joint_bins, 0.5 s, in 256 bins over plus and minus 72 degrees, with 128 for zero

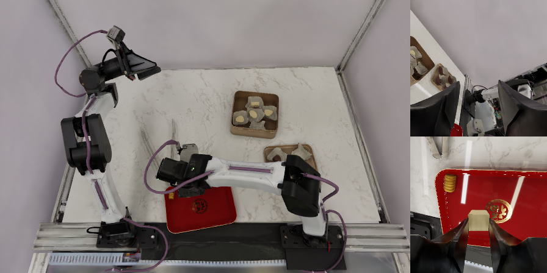R joints 74 113 92 -55 18 63, 132 96 98, 35 17 -92, 18 -98 -11, 27. L joints 8 119 88 83 78 -113, 443 194 353, 26 -95 18, -50 3 87, 51. Camera -160 11 969, 49 3 -87, 1 -100 -3

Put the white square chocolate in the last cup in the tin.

93 121 125 124 122 107 59 128 128 128 128 128 128 153
